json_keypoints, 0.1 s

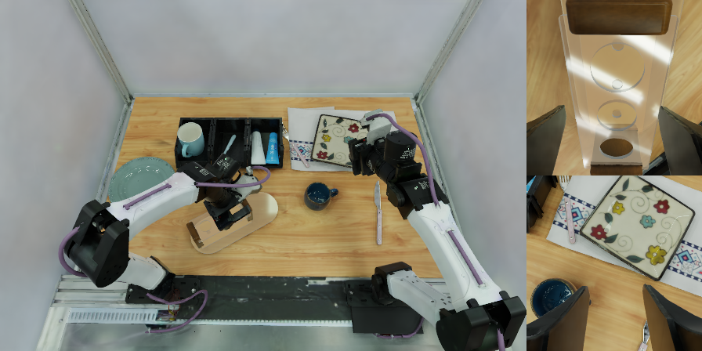R 315 -233 249, 86 23 -45, 33 -94 14, 46. L 206 147 85, 15 -23 -96, -86 -51 -1, 83. Camera -167 10 952, 50 2 -86, 1 -100 -1
{"right": {"points": [211.4, -260.9, 303.2, 303.8, -201.7, 244.3, 325.4, -263.8, 253.3]}, "left": {"points": [188.2, 174.2, 200.2, 161.3, 120.7, 84.1, 250.1, 173.0, 85.2]}}

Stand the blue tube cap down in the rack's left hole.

{"right": {"points": [223.5, -234.2, 288.8, 321.3, -183.6, 234.8, 340.2, -227.4, 251.6]}, "left": {"points": [173.0, 186.3, 218.9, 151.2, 127.5, 104.1, 240.7, 180.3, 107.1]}}
